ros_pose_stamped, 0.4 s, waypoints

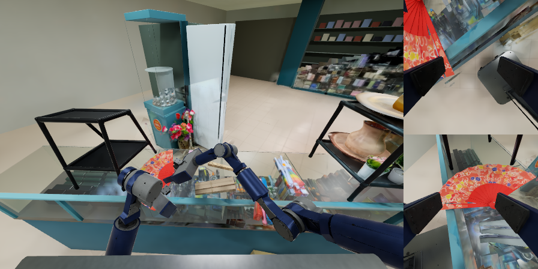R 547 146 116, 20 71 -67, 94 -33 -7, 86. L 415 150 78, 27 -11 -96, -61 -79 -8, 86. Base. Camera 111 0 658, 82 0 -58, -1 -100 0
right_pose: {position: {x: 0.5471, y: 0.1459, z: 0.1160}, orientation: {x: -0.754, y: -0.517, z: -0.311, w: 0.261}}
right_gripper: {position: 0.0860}
left_pose: {position: {x: 0.4148, y: 0.1498, z: 0.0783}, orientation: {x: 0.934, y: -0.326, z: 0.148, w: 0.007}}
left_gripper: {position: 0.0860}
base: {forward: 0.0000, left: 0.0000, turn_left: 0.000}

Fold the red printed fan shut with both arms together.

right_pose: {position: {x: 0.5471, y: 0.1460, z: 0.1161}, orientation: {x: -0.754, y: -0.516, z: -0.312, w: 0.261}}
left_pose: {position: {x: 0.4148, y: 0.1499, z: 0.0783}, orientation: {x: 0.934, y: -0.326, z: 0.147, w: 0.006}}
base: {forward: 0.0199, left: 0.0015, turn_left: 0.000}
